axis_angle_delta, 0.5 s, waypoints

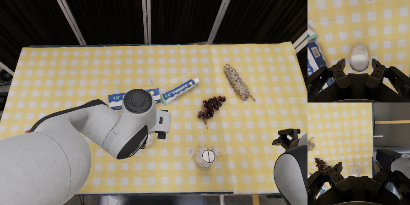R 311 -366 248, 0 0 -100, -100 -2 0, 85. L 396 43 92, 0 0 -100, -100 3 0, 70. Camera 216 -13 864, 37 4 -93, 8 -100 -1

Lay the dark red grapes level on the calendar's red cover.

right rotation: 0.54 -0.79 0.28 0.1
left position: 2.1 -3.8 4.5; rotation: -0.04 0.02 1.00 4.3; gripper: 8.5
